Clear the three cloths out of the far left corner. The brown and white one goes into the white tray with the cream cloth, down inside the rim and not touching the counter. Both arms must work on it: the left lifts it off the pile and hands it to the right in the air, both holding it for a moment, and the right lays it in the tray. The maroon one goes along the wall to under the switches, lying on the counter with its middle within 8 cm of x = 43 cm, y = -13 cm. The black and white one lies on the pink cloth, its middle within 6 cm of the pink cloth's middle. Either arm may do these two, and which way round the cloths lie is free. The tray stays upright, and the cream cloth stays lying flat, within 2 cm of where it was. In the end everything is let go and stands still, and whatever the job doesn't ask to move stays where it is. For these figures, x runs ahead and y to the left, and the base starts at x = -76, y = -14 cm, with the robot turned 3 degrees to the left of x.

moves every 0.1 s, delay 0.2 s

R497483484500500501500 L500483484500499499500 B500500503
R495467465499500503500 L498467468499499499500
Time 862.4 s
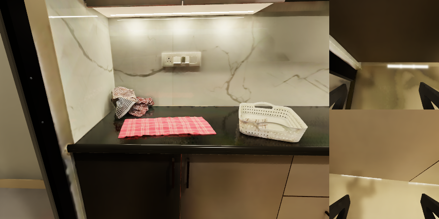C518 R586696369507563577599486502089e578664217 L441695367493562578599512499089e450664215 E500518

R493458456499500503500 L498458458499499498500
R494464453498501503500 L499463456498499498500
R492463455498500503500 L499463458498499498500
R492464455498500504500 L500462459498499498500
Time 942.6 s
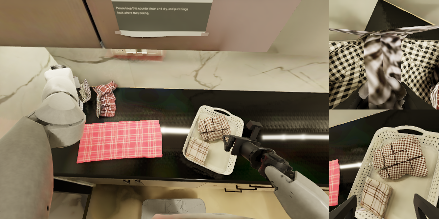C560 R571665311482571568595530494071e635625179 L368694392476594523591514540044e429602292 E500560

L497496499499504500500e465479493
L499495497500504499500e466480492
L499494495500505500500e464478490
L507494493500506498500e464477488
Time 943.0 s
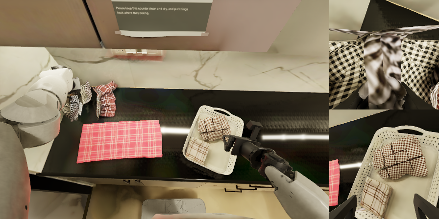C560 R571665311482571568595530494071e635625179 L368695392477595522593515533044e415595290 E500560

L506491492500505499500e466478487
L505488490501504499500e466477485
R500498501 L508487488502504499500e467477483
L511486487502504498500e468478482
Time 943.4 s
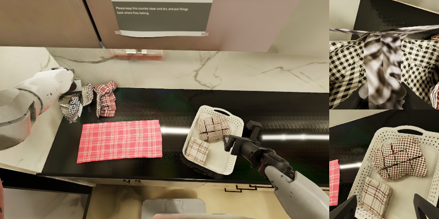C560 R571665311482571568595530494071e635625179 L372694389480595523596514525044e403588285 E500560

L512485485501504498500e471479482
L513484484501504498500e472480481
L515482484502504498500e473480480
L516481483503504498500e475481479
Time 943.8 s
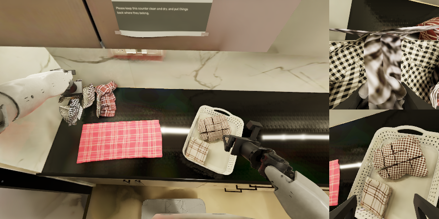C560 R571665311482571568595530494071e635625179 L378690383484595526597511519043e391580278 E500560

L517480483503503498500e476482479
L516480483502503498500e479483479
L516480483502503498500e481485480
L516480485503502498500e483486481
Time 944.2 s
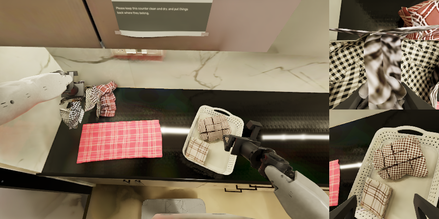C560 R571665311482571568595530494071e635625179 L385684376488595529599509514043e382574270 E500560

L515480485503502498500e485487482
L514481486503502498500e487488483
L512483488502502498500e489490485
L509486490e491491488
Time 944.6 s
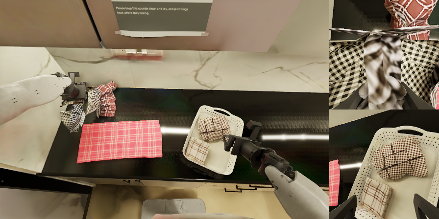C560 R571665311482571568595530494071e635625179 L392678370491594533599506511043e375569263 E500560

L508488491502501499500e493493490
L507490494e495494492
L503493496e497496495
L500496499e499497499
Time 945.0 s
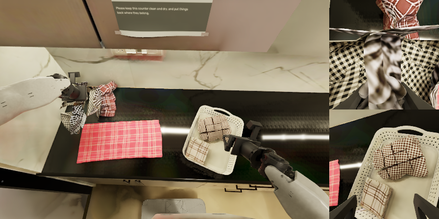C560 R571665311482571568595530494071e635625179 L397673366494593535600504509043e372567259 E500560

L499497500
L499497501
L499498501
hold
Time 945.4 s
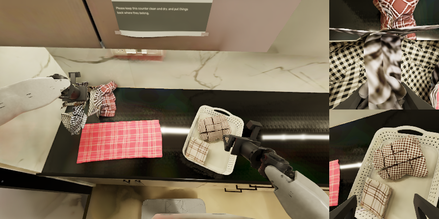C560 R571665311482571568595530494071e635625179 L398672365494593535600503508043e371566258 E500560

hold
hold
L500498500
L500498500
L500498500
hold
hold
hold
hold
hold
hold
hold
L500498500
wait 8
L513502493500507500500
L525506486500514500500
L523506486499511499500
L523507485499511500500e498511491
L528509483499515500500e498514489
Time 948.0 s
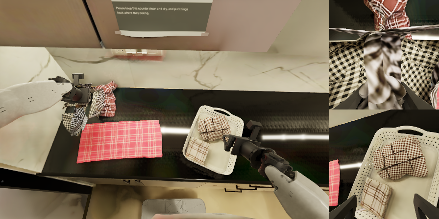C560 R571665311482571568595530494071e635625179 L403673363497593537600504498043e371566257 E500560

L522512481499512500500
L524517473497511500500
L527514476498514500500
L521505487499511500500e500511492
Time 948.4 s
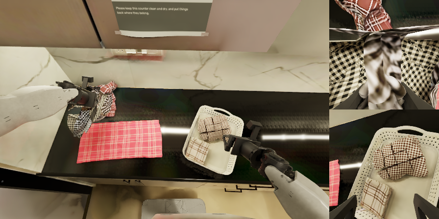C560 R571665311482571568595530494071e635625179 L412675359503593538598504482043e371570254 E500560

L523502490500511499500e501514492
L528508484499515500500e501514492
L520514478497511500500
L522518472496511500500
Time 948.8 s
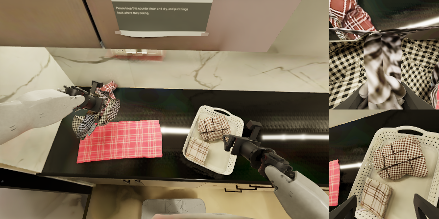C560 R571665311482571568595530494071e635625179 L421676356510592539593505465043e371573252 E500560

L528511479499514500500
L523503489500511500500e503511496
L525502491500511499500e503513496
L530508484499515500500
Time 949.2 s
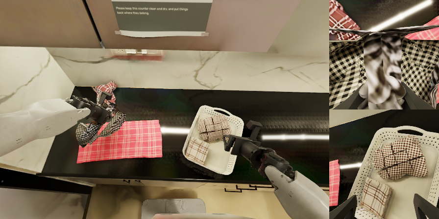C560 R571665311482571568595530494071e635625179 L429683346515593533586504449043e371576250 E500560

L522516476497511501500
L525514478497512500500
L528509485500515500500
L521504493501510499500e505511499
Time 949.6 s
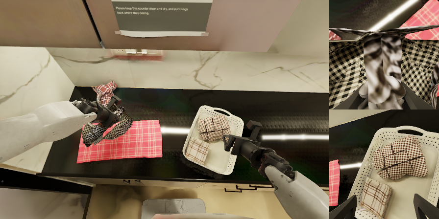C560 R571665311482571568595530494071e635625179 L439686341520593530576504435043e372580250 E500560

L518511495500505499500e507517498
L515521492
L512527482497502500500
L510524486497501500500
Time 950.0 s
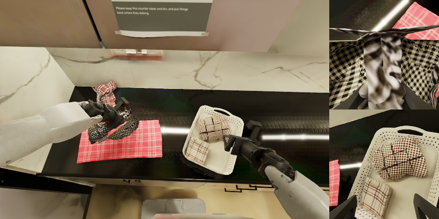C560 R571665311482571568595530494071e635625179 L446687341524592530568506427043e374583251 E500560

L506516496
L505511502
L504510500e505511497
L505507498e504510495
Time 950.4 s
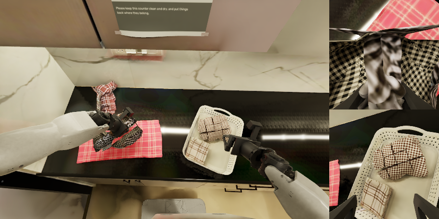C560 R571665311482571568595530494071e635625179 L449698335524593526567503426043e377589252 E500560

L503511493
L501512491
L500509496
L502507499
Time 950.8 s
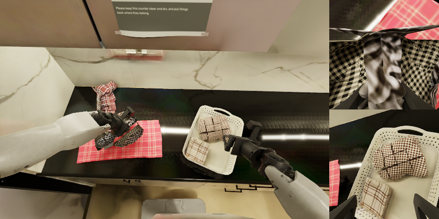C560 R571665311482571568595530494071e635625179 L450700336524593528567505426043e378592251 E500560

L503507499
L503505499
L503502499500501499535
L502500498500501499535
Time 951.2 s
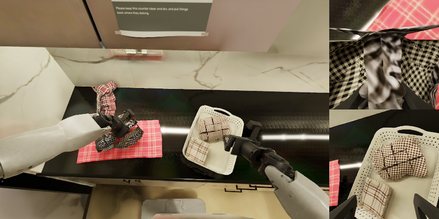C560 R571665311482571568595530494071e635625179 L449703336524593527568504427043e379593251 E500560

L501500498500500500522
L500500498499500500505
L501500498
hold
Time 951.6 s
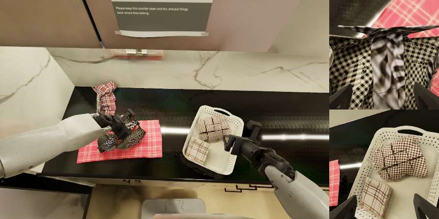C560 R571665311482571568595530494071e635625179 L450704336525593528567504426076e379593252 E500560

hold
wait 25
L500476500
L500454500
L498444503
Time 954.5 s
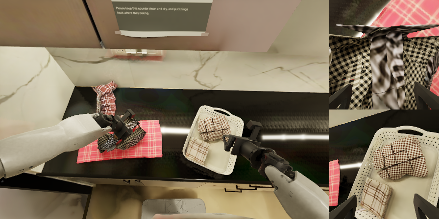C560 R571665311482571568595530494071e635625179 L450704335525593527567504426077e379592251 E500560

L491441514503499500500
L482459520503492500500
L475476522502485500500
L471490523502484500500
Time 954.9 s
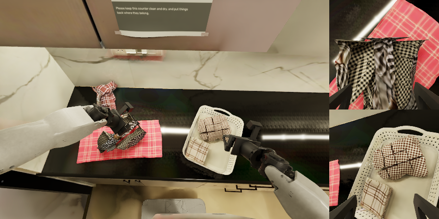C560 R571665311482571568595530494071e635625179 L450685337525593527568503427077e374586249 E500560

L471498520501485499500e498493501
L480499514501489499500e499492503
L480495518501489500500
L476487531504486499500
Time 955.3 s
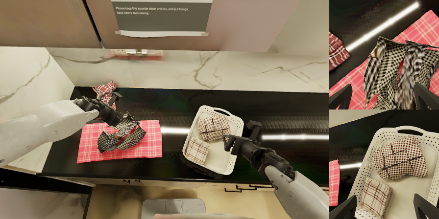C560 R571665311482571568595530494071e635625179 L439683344519593532582503443077e372583248 E500560

L483490523503489499500
L479495520502489500500
L477496522501486499500
L484496518502490499500
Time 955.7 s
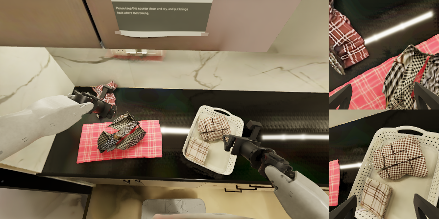C560 R571665311482571568595530494071e635625179 L430680353513592538591504458077e373583249 E500560

L482495520502489499500e502495507
L476495522502486499500e503495508
L482494519502490500500
L480490526504489500500
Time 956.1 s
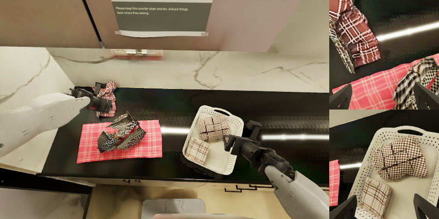C560 R571665311482571568595530494071e635625179 L423681358509591539597502474077e374583250 E500560

L477494527503485499500
L487497518502489499500
L488506515502490499506
L489511514502489498506
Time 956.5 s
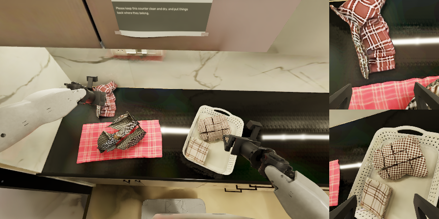C560 R571665311482571568595530494071e635625179 L413679368501590543600503492077e375584253 E500560

L488514513501489499500
L492512509501491500508
L495509509501493500508
L497507507501495499505
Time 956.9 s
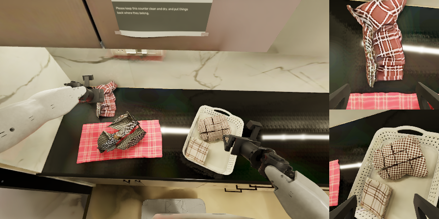C560 R571665311482571568595530494071e635625179 L408683373496589544600502507083e379588256 E500560

L498506506501496499500
L496504505501496500500
L495503505501496500500
L497502505501496500500
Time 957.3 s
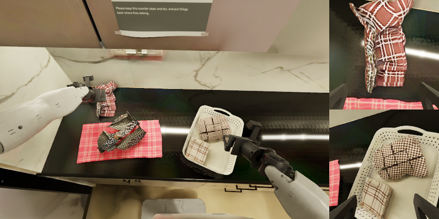C560 R571665311482571568595530494071e635625179 L407687375494589545599501513089e381591258 E500560

L498503505501496500500
L499502504501497499500
L499500503
L498497502
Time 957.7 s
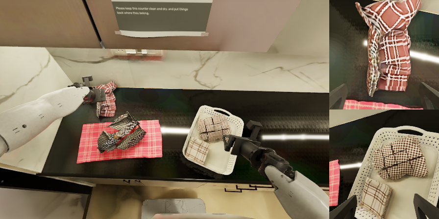C560 R571665311482571568595530494071e635625179 L406689376491589545598501518089e383592259 E500560

L498496502
L499496502
L499496502
L499496502
L499497502
L500498501
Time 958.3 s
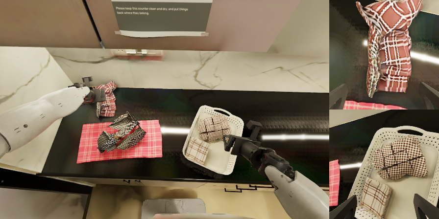C560 R571665311482571568595530494071e635625179 L406690377491589545598500519089e383593259 E500560

L500498501
L500498500
L500498500
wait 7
L500498500
hold
L500498501
hold
L500498500
L500498500
hold
L500513504
L499529508
L501529507500499501500
L506530504
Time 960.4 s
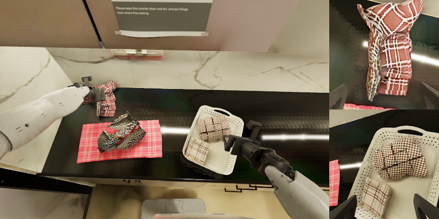C560 R571665311482571568595530494071e635625179 L404692379491589546598500520089e385594260 E500560

L506527506
L502524507
L502519506
L501513504
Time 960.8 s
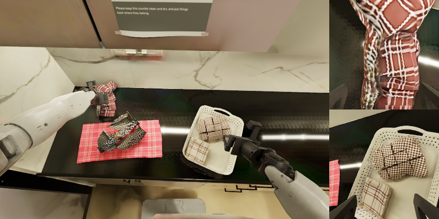C560 R571665311482571568595530494071e635625179 L405704381490589545598500521089e392600265 E500560

L500512501
L501512500
L500512500
L501513499
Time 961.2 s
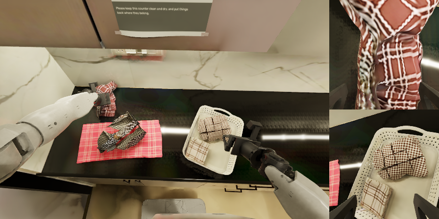C560 R571665311482571568595530494071e635625179 L405709383491589545598500521089e397603268 E500560

L502512500
L502508500
L502506499
L501502499
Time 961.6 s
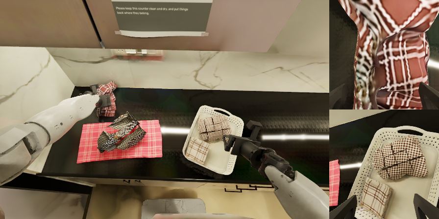C560 R571665311482571568595530494071e635625179 L404714383490589545598500521089e400605269 E500560

hold
L499501500500500500460
L499502500500500500460
L499502500500500501460
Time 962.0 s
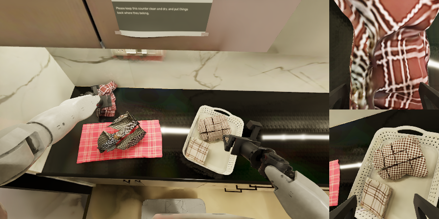C560 R571665311482571568595530494071e635625179 L405715384491589545598500521081e401606270 E500560

L501501499500500501460
L502501498499500500460
L502503496499501500466
L502503496499501500466
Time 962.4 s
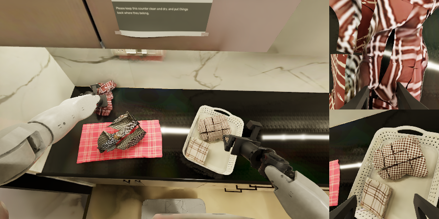C560 R571665311482571568595530494071e635625179 L404715385490588547598500521034e402606270 E500560

L501502496499500500466
L501502496
L501503497
L500504499
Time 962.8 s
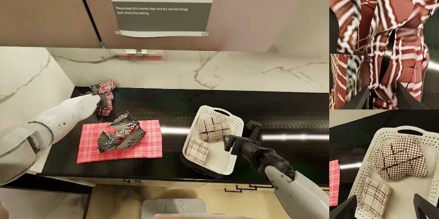C560 R571665311482571568595530494071e635625179 L404715385490588546598500521034e402606270 E500560

L501504499
L500500500
L500500500
hold
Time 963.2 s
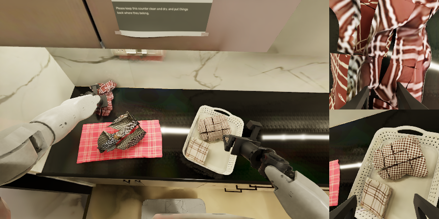C560 R571665311482571568595530494071e635625179 L404716385490588546598500522034e403607271 E500560

hold
hold
hold
hold
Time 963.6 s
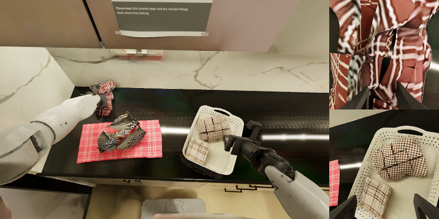C560 R571665311482571568595530494071e635625179 L404716385490588546598500521034e403607271 E500560

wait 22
L501488496
L501476494
L502468495501504499490
L495462500502507501490
L495462503502512501490
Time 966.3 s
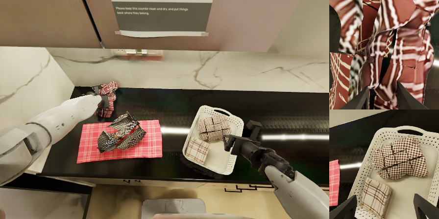C560 R571665311482571568595530494071e635625179 L408714382492589544598499519034e399605269 E500560

L499459507502515500490
L503460509502516500490
L508462510503517500490
L510468510503517501490
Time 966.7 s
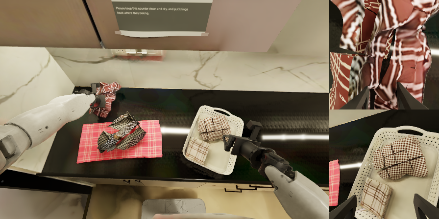C560 R571665311482571568595530494071e635625179 L408704379500590544600500500034e390598265 E500560

L514472509502517500490
L519477510502517500490
L521480512502517500490
L524485513502517500490
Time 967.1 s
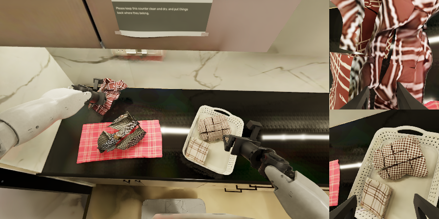C560 R571665311482571568595530494071e635625179 L414696379511590543597500475034e387592266 E500560

L528489513502518500490
L531490514503518499490
L530490515503517499490e513503512
L529489515503517499490e514505511
